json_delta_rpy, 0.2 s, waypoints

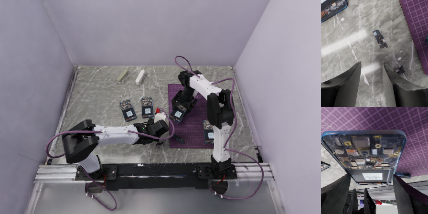R 331 -133 66, -13 11 -99, -56 -83 -2, 71. L 204 15 59, 63 -21 -75, -41 -91 -9, 38. Camera -181 10 954, 52 -3 -85, -1 -100 3

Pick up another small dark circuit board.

{"right": {"position": {"x": 30.2, "y": -84.7, "z": -4.0}, "rotation": {"roll": -0.9, "pitch": 1.1, "yaw": 19.7}, "grip": 0.36}, "left": {"position": {"x": 34.0, "y": -26.4, "z": 5.9}, "rotation": {"roll": -6.7, "pitch": -7.0, "yaw": 24.4}}}
